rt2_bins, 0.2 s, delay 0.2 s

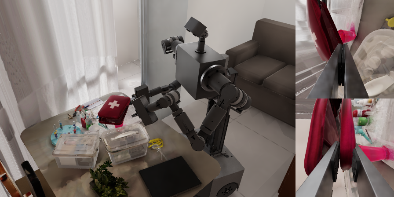R 452 -100 142, 98 17 -9, -9 -1 -100, 14. L 464 105 197, 33 -67 -67, -30 60 -74, 0. Camera 795 1238 1120, -28 -77 -56, -94 34 0

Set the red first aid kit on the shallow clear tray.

0 123 106 114 129 135 93 255 126 93 121 126 127 128 255
